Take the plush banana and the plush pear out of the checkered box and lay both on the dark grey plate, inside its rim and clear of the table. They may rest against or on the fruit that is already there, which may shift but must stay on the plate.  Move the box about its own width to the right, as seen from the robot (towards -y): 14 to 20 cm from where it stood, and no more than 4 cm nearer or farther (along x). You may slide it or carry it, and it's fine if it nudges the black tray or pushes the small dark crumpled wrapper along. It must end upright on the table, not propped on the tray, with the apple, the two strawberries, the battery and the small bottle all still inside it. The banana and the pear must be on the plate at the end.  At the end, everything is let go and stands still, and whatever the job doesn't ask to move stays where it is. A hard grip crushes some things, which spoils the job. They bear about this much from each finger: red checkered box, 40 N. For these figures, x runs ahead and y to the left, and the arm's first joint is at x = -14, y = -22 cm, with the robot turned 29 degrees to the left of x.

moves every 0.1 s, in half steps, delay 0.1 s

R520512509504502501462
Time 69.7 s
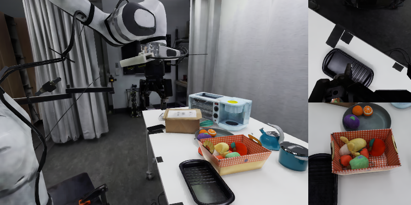C515 R498546383498599487434508575088e409454316

R541524519507502501462
R580546536513506504464
R611562550518508507474
R637574562523508511484
R654580567524508513494
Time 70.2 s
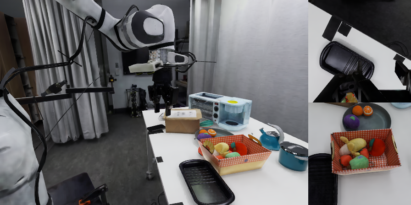C515 R507552387498600494437503577053e417453321

R661584572524508513500
R665584576524506510500
R666584577524506510500
R666584577524506510500
R666584577524506510500
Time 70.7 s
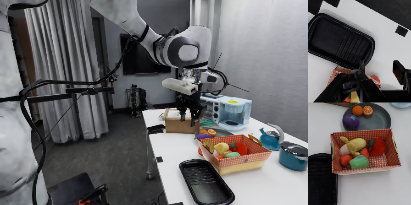C515 R533567398492599510442487581050e441458336

R669584577525506509500
R668588579525506509500
R666592577527506507500
R658596577524504507500
R649596574521504507500
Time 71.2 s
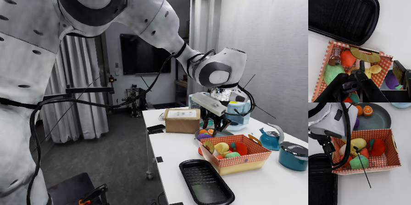C515 R560583409488596525448472581050e465474348

R625582564517502506500
R603566556514500506500
R568536540510498504500
R542512529508496503500
R524496519506496503500
